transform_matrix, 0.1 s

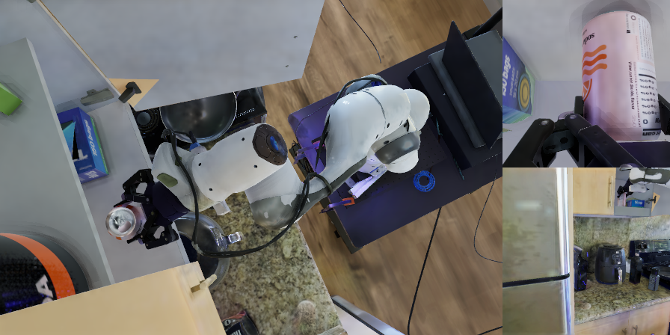R 733 -27 675, 83 -6 -55, 6 100 -3, 65. Camera 540 116 1469, -8 -17 -98, -90 44 0
matrix: -0.550 0.056 0.834 0.733 0.007 0.998 -0.062 -0.027 -0.835 -0.028 -0.549 0.675; gripper: 0.065

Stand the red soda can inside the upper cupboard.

matrix: -0.532 0.047 0.845 0.730 0.027 0.999 -0.039 -0.009 -0.846 0.002 -0.533 0.676
